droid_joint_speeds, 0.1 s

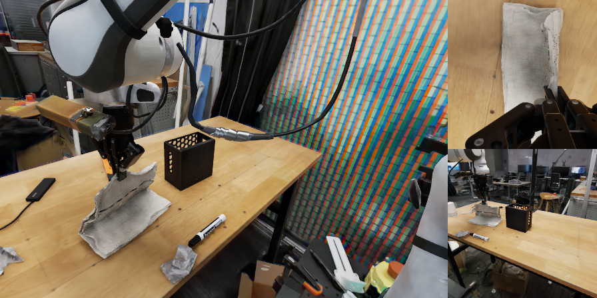R joints 14 9 2 -121 -1 132 91, 553 160 131, 3 0 -100, 97 26 3, 9. Camera 118 341 428, 57 -69 -45, -74 -67 10

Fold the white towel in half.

[0.01, -0.19, 0.00, -0.56, -0.01, 0.58, 0.02, 1.00]
